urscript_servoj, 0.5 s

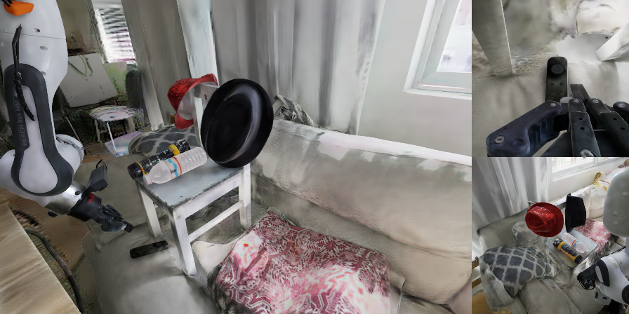R joints 28 59 10 -126 -113 133 -14, 352 191 164, 50 -33 -80, -36 -92 15, 3. Camera 160 -414 658, 68 57 -46, 62 -79 -6
servoj([0.4969, 1.0304, 0.1818, -2.2050, -1.9771, 2.3243, -0.2437])
rq_move(247)

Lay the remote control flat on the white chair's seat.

servoj([0.4667, 1.2153, 0.1575, -2.0158, -2.0278, 2.3503, -0.2357])
rq_move(80)
